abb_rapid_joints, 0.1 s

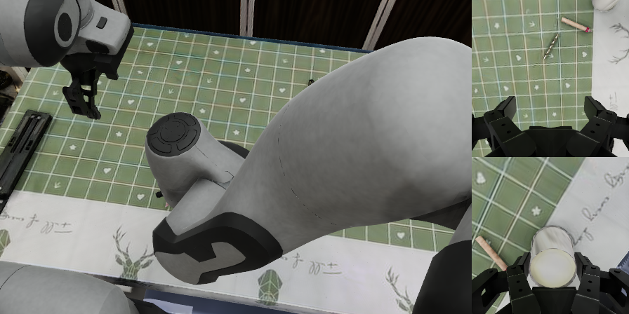R joints 21 9 34 -148 -12 155 78, 237 122 72, 1 0 -100, -84 -55 0, 54. L joints 3 -23 8 -152 4 129 53, 384 327 227, 0 0 -100, -100 0 0, 85. Camera 6 -5 812, 45 10 -89, 20 -98 0
T_ROB_R: MoveAbsJ [21.4,8.7,34.0,-148.4,-12.3,155.3,78.3], vmax, fine, tool0;
T_ROB_R: g_MoveTo 54.2;
T_ROB_L: MoveAbsJ [3.3,-22.8,8.0,-152.1,3.9,129.4,53.5], vmax, fine, tool0;
T_ROB_L: g_MoveTo 85.0;

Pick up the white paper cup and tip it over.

T_ROB_R: MoveAbsJ [20.7,7.2,35.1,-148.3,-9.7,153.7,76.8], vmax, fine, tool0;
T_ROB_R: g_MoveTo 54.0;
T_ROB_L: MoveAbsJ [3.1,-22.8,8.1,-152.2,2.5,129.8,51.3], vmax, fine, tool0;
